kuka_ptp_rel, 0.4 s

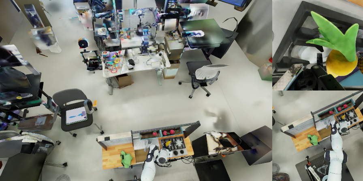R joints -31 90 -6 -48 59 180 -27, 657 -535 52, 52 -39 -76, 80 54 26, 49. Camera 420 -136 1851, 50 -5 -86, -9 -100 0

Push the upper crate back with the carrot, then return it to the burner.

PTP_REL {A1 -0.58, A2 -0.02, A3 0.93, A4 -0.18, A5 -1.60, A6 0.28, A7 0.96}
GRIP(49.3)
